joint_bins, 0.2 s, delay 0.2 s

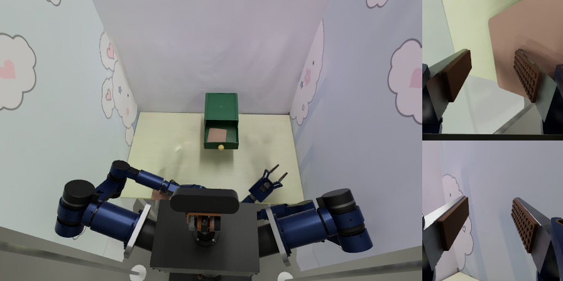R joints 117 -104 46 -50 -146 -40, 312 -330 219, 55 -66 51, -65 -72 -23, 46. L joints 36 95 -83 -49 123 -88, 261 291 34, 21 74 -63, -17 -61 -77, 45. Camera -187 -29 1282, 52 3 -85, 4 -100 -1

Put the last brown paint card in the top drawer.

128 128 128 128 128 128 153 131 129 125 129 130 125 152
